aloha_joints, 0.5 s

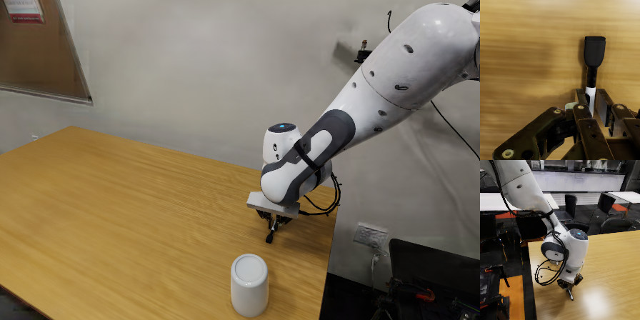R joints 2 33 -19 -121 18 150 60, 548 -176 13, -1 0 -100, 100 -1 -1, 19. Camera 445 384 618, 30 -79 -54, -94 -35 -1
[0.043, 0.570, -0.339, -2.104, 0.316, 2.626, 1.046, 0.21]

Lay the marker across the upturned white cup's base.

[0.090, 0.461, -0.388, -2.132, 0.257, 2.549, 1.093, 0.00]
